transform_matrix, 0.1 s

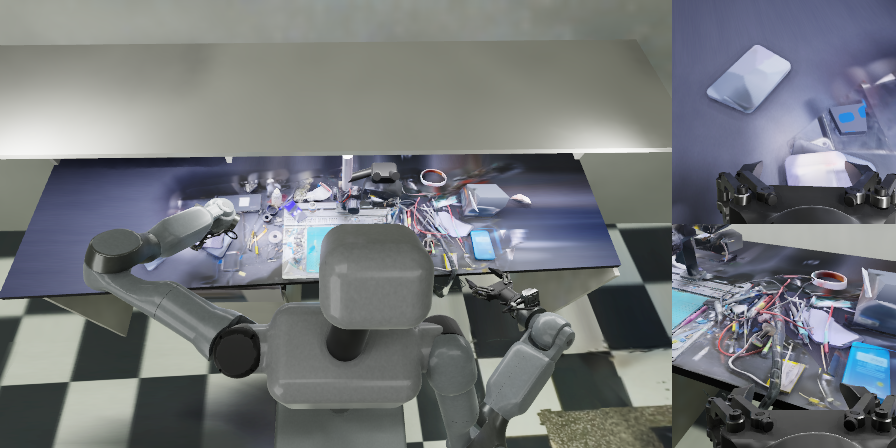R 296 -452 97, 75 31 -58, 39 -92 2, 89. L 468 509 50, 16 55 -82, 96 -28 0, 89. Camera -167 16 1283, 48 0 -87, -1 -100 0
right matrix: 0.528 0.394 0.752 0.296 0.240 -0.919 0.313 -0.452 0.815 0.016 -0.580 0.097; gripper: 0.089
left matrix: 0.227 0.960 0.161 0.468 0.785 -0.279 0.553 0.509 0.576 0.001 -0.818 0.050; gripper: 0.089

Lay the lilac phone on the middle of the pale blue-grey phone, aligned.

left matrix: 0.144 0.984 0.102 0.478 0.805 -0.176 0.566 0.470 0.576 0.001 -0.818 0.050
